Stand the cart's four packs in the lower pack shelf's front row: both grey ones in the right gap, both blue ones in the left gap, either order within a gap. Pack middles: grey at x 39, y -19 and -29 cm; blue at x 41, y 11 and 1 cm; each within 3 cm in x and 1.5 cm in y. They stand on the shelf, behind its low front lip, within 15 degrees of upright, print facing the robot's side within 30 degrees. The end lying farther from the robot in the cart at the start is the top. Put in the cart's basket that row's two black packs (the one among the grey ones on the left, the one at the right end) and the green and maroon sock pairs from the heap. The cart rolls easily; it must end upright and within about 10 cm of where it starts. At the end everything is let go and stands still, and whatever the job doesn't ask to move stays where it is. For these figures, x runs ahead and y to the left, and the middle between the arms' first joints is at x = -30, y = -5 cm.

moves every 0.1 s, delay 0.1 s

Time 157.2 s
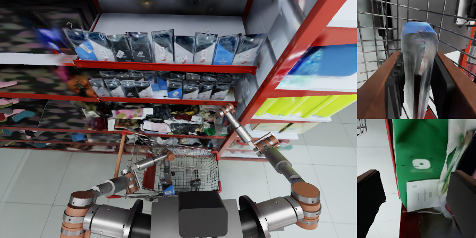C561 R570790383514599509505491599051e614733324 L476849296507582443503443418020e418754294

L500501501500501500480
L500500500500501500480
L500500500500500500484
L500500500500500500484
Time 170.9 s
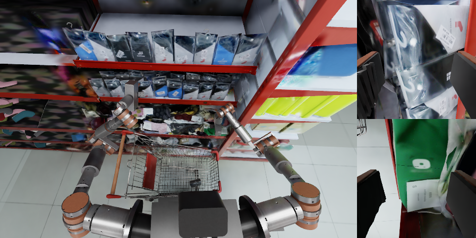C561 R570790383514599509505491599051e614733324 L436688402505556583488583445054e381706330

hold
L480504509497497499500e486497498
L443509523491493496500e460489494
L434507524491492494500e455487491
L463501511496495496500e476493495
L491500502
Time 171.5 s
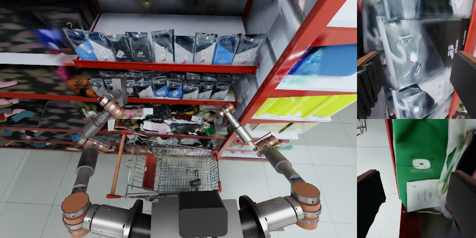C561 R570790383514599509505491599051e614733324 L416691409502563577498577437054e371703328

hold
hold
hold
L500500500500500500518
L501500500500500500518
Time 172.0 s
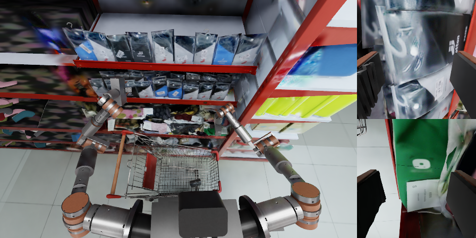C561 R570790383514599509505491599051e614733324 L416691409503563577498577437067e370703328

L501502506
L501504511
L501505512499500500500
L501505512
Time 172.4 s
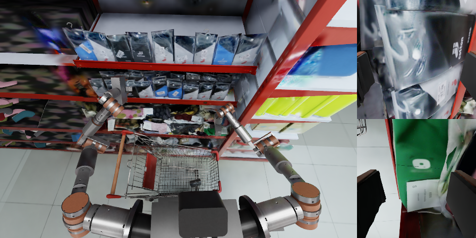C561 R570790383514599509505491599051e614733324 L417692412503564577498577436071e371703328

L500505512498500501500
L500507511
L501508510498500500500e508502502
L501509510497500500500e509502502
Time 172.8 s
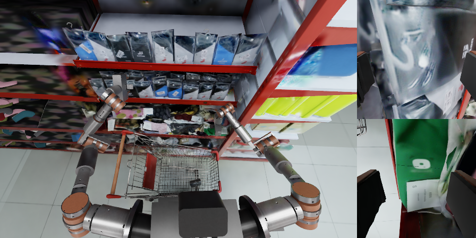C561 R570790383514599509505491599051e614733324 L417695417502566575497575434071e372702329

L501509509497500500500
L501508507497500500500
L500505498496500500495
L500502490495500500495
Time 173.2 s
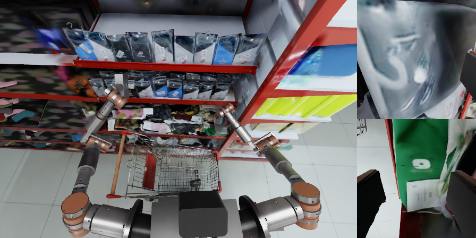C561 R570790383514599509505491599051e614733324 L417699419502570571498572430069e375702330

L500501487495500500493
L500501487495500500495
L499501487495500501493
L499500487495500501494e508499502
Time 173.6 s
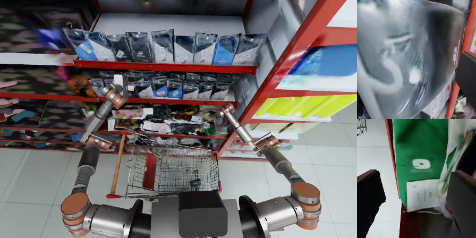C561 R570790383514599509505491599051e614733324 L417699414502575566497566425060e376701330

L500500487495500500493e509500502
L501501487495500500495
L500501486495500500486
L500500486495500500487
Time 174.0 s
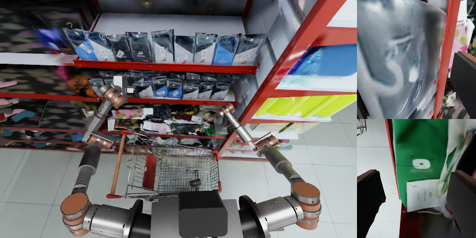C561 R570790383514599509505491599051e614733324 L416700408501580560497560420050e377700331

L499501487495500500482
L499501487495500500485
L500500493497500500466
L501499499499500500470
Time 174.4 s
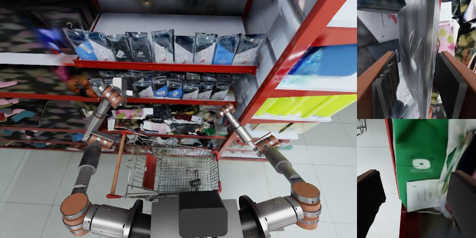C561 R570790383514599509505491599051e614733324 L416700403501584554497554416011e378699332

L500500500500500500489
L500500500500500500489
L500500500500500500489
L500495497
L500490494
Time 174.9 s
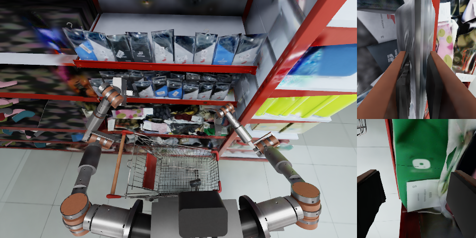C561 R570790383514599509505491599051e614733324 L416700402501584554497554416011e379698332

L500488494e507496502
L500488494e507496502
L501488494
L500487494
